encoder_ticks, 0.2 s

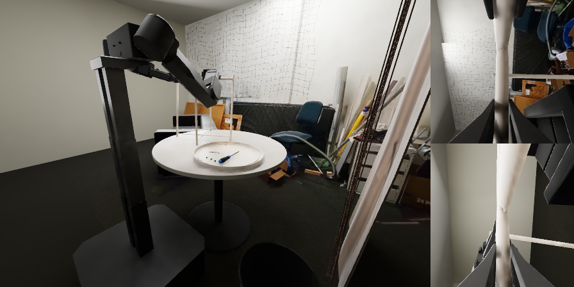R joints -53 -2 31 -74 -113 -31 41, 569 132 491, 29 96 -5, 3 -6 -100, 16. L joints 86 -54 -105 103 -4 17 -44, 577 231 491, 99 -11 -2, -3 -3 -100, 16. Camera -384 -854 409, 71 63 -31, 67 -75 0
1443,2027,2398,1204,763,1696,2509,16,3024,1438,859,3225,2000,2243,1545,16

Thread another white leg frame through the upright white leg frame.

1440,2031,2400,1202,761,1696,2511,0,3024,1440,859,3222,1999,2242,1537,0
